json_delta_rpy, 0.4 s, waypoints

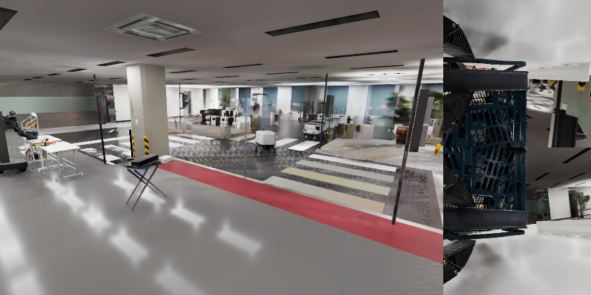R 368 -72 77, 47 88 -6, -13 1 -99, 46. L 365 225 71, 45 -89 -7, 14 0 99, 46. Camera -1186 -7449 1100, 77 60 -22, 62 -79 0

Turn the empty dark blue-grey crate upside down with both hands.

{"right": {"position": {"x": 0.1, "y": -3.7, "z": -16.4}, "rotation": {"roll": -0.4, "pitch": 9.4, "yaw": -0.3}, "grip": 0.07}, "left": {"position": {"x": 4.7, "y": -0.3, "z": -8.9}, "rotation": {"roll": 0.1, "pitch": 8.7, "yaw": 0.2}, "grip": 0.07}}
